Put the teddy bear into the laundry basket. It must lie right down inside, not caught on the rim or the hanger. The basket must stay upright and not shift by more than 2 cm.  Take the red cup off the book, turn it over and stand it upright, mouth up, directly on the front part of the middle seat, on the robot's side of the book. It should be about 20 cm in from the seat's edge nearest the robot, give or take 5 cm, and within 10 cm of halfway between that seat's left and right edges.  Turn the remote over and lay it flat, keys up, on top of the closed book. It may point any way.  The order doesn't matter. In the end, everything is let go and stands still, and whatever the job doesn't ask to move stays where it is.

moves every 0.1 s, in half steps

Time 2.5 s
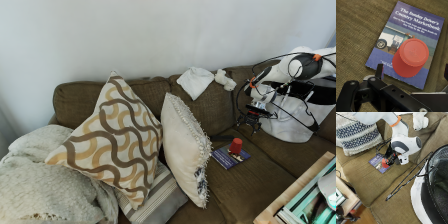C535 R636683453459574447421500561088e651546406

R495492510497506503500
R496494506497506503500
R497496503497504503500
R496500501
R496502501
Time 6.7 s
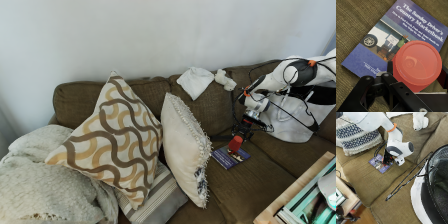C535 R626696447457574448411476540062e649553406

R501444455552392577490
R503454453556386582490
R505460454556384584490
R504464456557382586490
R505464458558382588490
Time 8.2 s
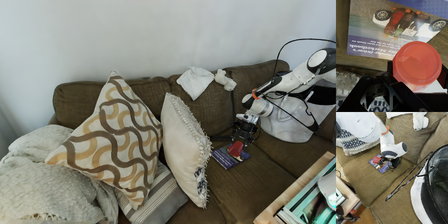C535 R621696432459570442578494438062e671550406

R509542490508478516490e534556495
R510538499503486509490e534554495
R510518505500492506490
R512504511
R514492510
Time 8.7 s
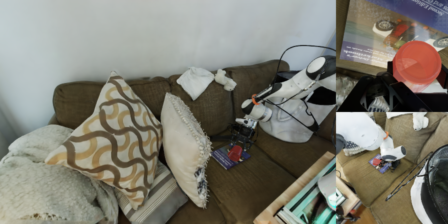C535 R621703430459570442582500442062e674557406

R511490509
R511488507
R512488504
R513488502
R510490499
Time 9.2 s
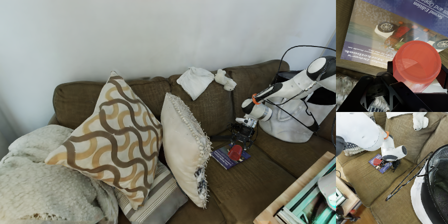C535 R622702432460570441583501444062e675558406

R508492497
R503496497
R499498496
R497500497
R497500497
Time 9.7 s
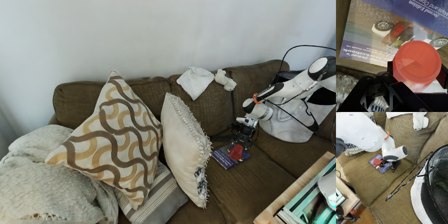C535 R623701431459569440583500444062e676558406

hold
hold
hold
R500500500502500499524
R500500500502500499524
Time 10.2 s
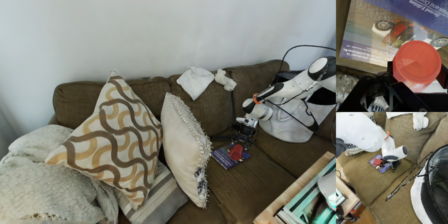C535 R623701431459569440583500444065e676558406

R500500500502500499524
R500500500502500499517
R500500500502500499508
hold
hold
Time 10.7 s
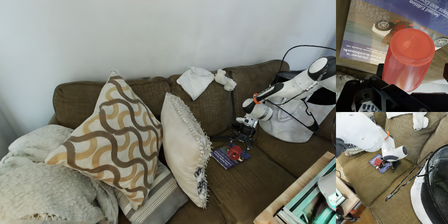C535 R623701431459569440583500444086e676558406

hold
hold
hold
R502496499
R502496499
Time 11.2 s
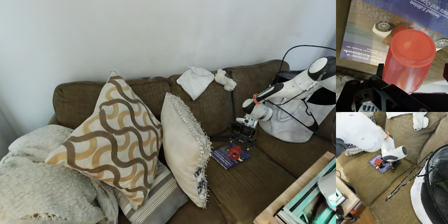C535 R622702431459569441582500443086e676558406

R502496499505498496500
R502498499512498492500
R504500499525498481500
R505502496535498473500
R508500491545498464500e465406502
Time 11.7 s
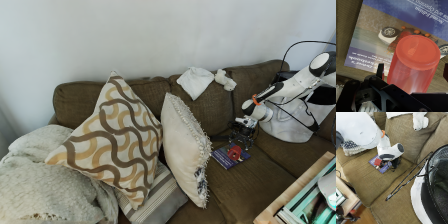C535 R621704433464580452582502443086e673552406

R510496486550498460500e441400499
R511492483551498459500
R512490481553500458500
R512488485555500456500
R509488489555500456500
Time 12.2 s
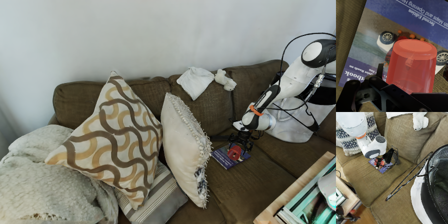C535 R622706432487598484583502444086e655540405

R504490494555500456500
R501492497555500458500
R500496500556502460500
R501500502558502459500
R503510503557502462500
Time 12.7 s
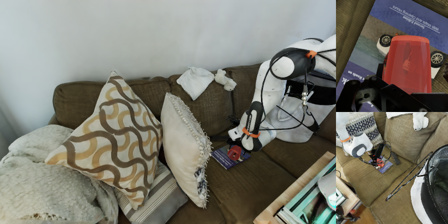C535 R622703431513597519583500444086e612540388

R506520504555500462500
R509526508545500470500
R510528511536500477500
R512530517523500488500
R513530521513502495500
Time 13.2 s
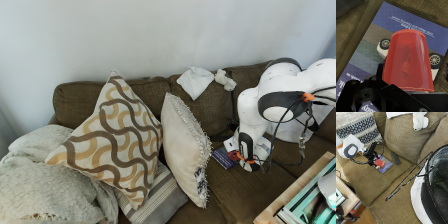C535 R621702430528586542584499445086e586554359

R513528521506502498500
R511526520
R507526514
R503528508
R505528502
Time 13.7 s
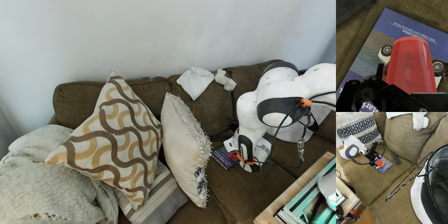C535 R623703432529585544584500445086e586557358

R504522499
R502516495
R499508496
R497500497
R499496496
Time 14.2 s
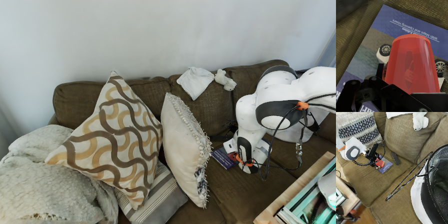C535 R623706433529585543583500444086e587560359

R499494496
R501494496
R501494496
R499494498
R499494498
R499494498
R499494498
R499494498
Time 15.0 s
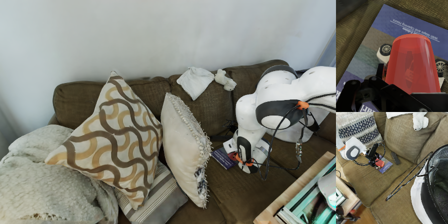C535 R623706433529585543583500444086e587560359

R501496497
R503496497
R503498497
hold
hold
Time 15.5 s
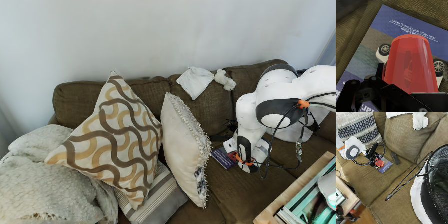C535 R623705432529586543583499444086e587559359

hold
hold
hold
R498500501501500502460
R498500501501500502460
R500500500501500502460
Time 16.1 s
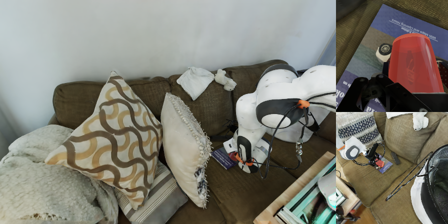C535 R623706432529586543583499444073e587559359

R501500502501500502460
R501500502500500500460
R501500502500500500460
R500500500500500500460
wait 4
R500488500
R500474500
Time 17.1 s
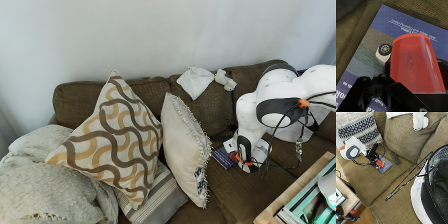C535 R623705432529586542583499444068e587557360

R501450496497500503490
R501430491492500507490
R504428475478502516490
R505434460467502526490
R508444449455504535490
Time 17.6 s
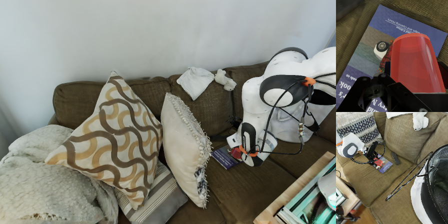C535 R624698428524591534582500443068e595544370

R511450446449506541490
R510458444447506543490
R511464439447504542490
R513474432444504540490
R510484425444502540490
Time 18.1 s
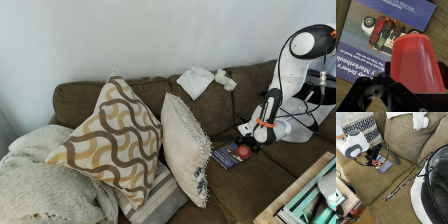C535 R626691420498600503580503440068e636524396

R511492420444502540490
R510498418444502540490
R510502418443504538490
R505508422444504540490
R497516423444504540490e693594476
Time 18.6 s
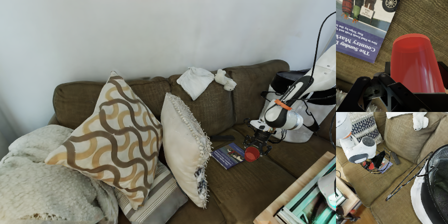C535 R631686408473592470577502437068e682524398

R489524424445502542490
R485532427445504542490
R482538430446504540490
R478556442454504533490
R473570452462504526490
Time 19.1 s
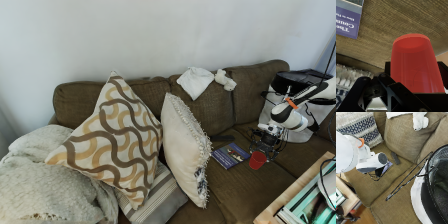C535 R634687398453572448576502435068e706537392

R469582464472502518490
R469588471480500511490
R474576473485500505490
R480564473485498501490
R486548471487496498490
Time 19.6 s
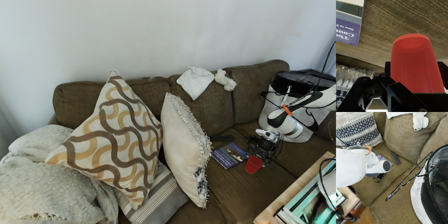C535 R631696397447565446574504433068e708550392

R490538470489496498490
R491532467488494496490
R492528465488494496490
R492528465488494496490
R492528465488496496490
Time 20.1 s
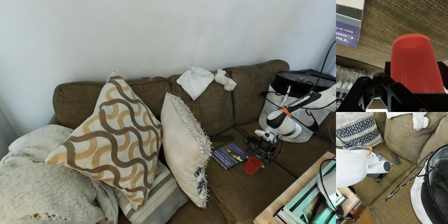C535 R631697397448565445575504434068e708552392

R492526471490496497490
R492520482493498498490
R495510491
hold
hold
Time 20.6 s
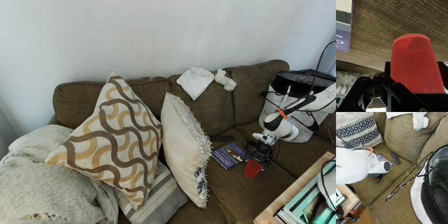C535 R630701394449563441576501435068e705555394

hold
hold
R499498498500502500520
R499498498500502500520
R499498498500502500520
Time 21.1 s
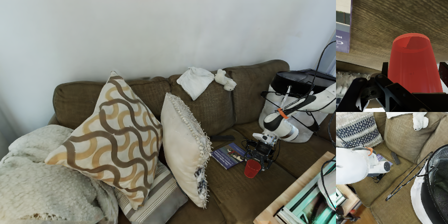C535 R630701393449563441576500435079e705555394

R500498500500502500513
hold
R501496504
R501496504
R501496502
R501496502
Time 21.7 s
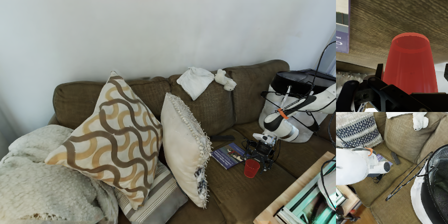C535 R630701393449563441575500434088e705555394

R499496503
R498496501
R498496501
R504486507
R510474511
R524444526
R535416534
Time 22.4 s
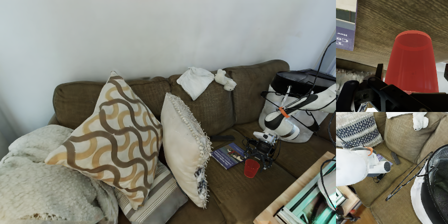C535 R630698396448563443574501433088e707552393

R542380536
R548354534
R541346541498502494484
R534348550501508489484
R525380585504522482486
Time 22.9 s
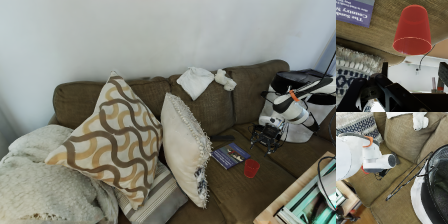C535 R635675407445564446571502429073e710535388

R517410612506534475500
R511442642509544470500
R505464663512550466500
R503496670514550466500
R500522673512550466500
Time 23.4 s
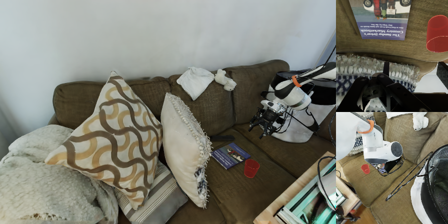C535 R637665434445577468546497411071e706525387

R498556672510546469500
R498586668509542471500
R498610668511540475500
R495626669509540478500
R495630652508536480500
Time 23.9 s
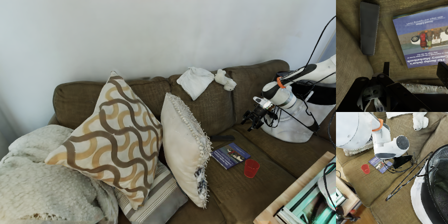C535 R637675460452587487523498403071e695531396

R496630637507532483500
R497610601504522488500
R499590572504514492500
R501562546502508495500
R504540530501506496500
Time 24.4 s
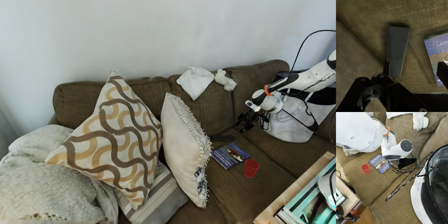C535 R636691475457590496509500400071e687547403

R505526521
R503518516
R500516513
R499518511
R498518507
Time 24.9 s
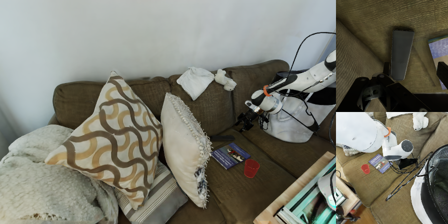C535 R636693477458591497507500400071e686548403

R498514505
R501508502
hold
R504498499
R503496497
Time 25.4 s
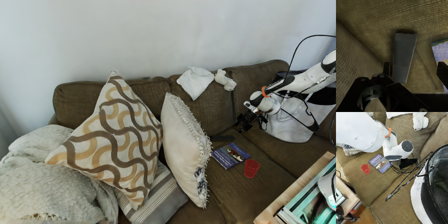C535 R636695478459591497507500400071e684550404

R501496496
R501496496
R501496496
R501496496
R501496497
R499496498
R499496498
R499496498
R499496498
R495508498
R491520499
R482552502501502502500
R474582505501504502500
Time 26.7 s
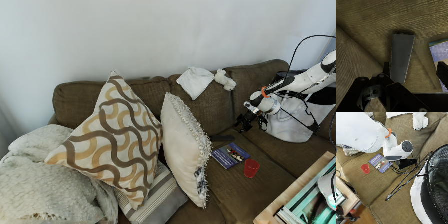C535 R636696477458591496507499400071e684552404

R468606511503506501500
R463620517504506499500
R469610521506506498500
R476598523505506496500
R488574525507504496500
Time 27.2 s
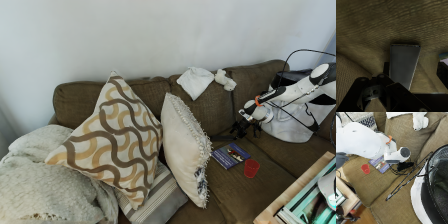C535 R630712476456590495505497400071e680566404

R496554525507504496500
R501536523507502496500
R502526518505502496500
R501520515505500496460e475516502
R500518513505500496460e475514502
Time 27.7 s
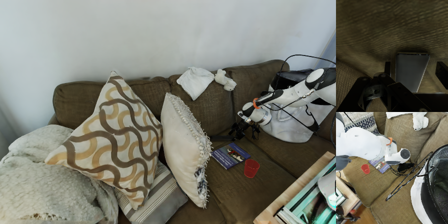C535 R630715478456590497503498400063e678571404

R499518509505498496460
R501516508504498494460
R502516506502498495460
R503514501503498497460
R503512501503500497460
